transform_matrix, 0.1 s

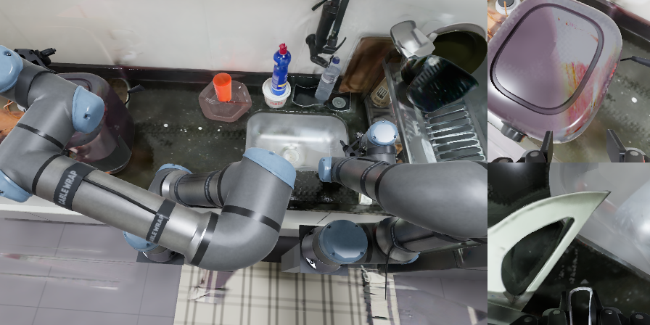R 383 -456 41, 30 -24 -93, 82 56 12, 23. L 271 479 389, 34 23 -91, 55 -84 -1, 53. Camera -125 -11 1005, 40 2 -91, 6 -100 0
right matrix: -0.493 0.817 0.298 0.383 0.792 0.564 -0.235 -0.456 -0.360 0.120 -0.925 0.041; gripper: 0.023
left matrix: 0.765 0.547 0.340 0.271 0.495 -0.837 0.234 0.479 0.413 -0.011 -0.911 0.389; gripper: 0.053

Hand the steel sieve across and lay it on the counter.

right matrix: -0.493 0.817 0.298 0.383 0.792 0.564 -0.235 -0.444 -0.360 0.120 -0.925 0.058; gripper: 0.000
left matrix: 0.763 0.549 0.341 0.271 0.496 -0.836 0.235 0.479 0.413 -0.010 -0.911 0.389; gripper: 0.054
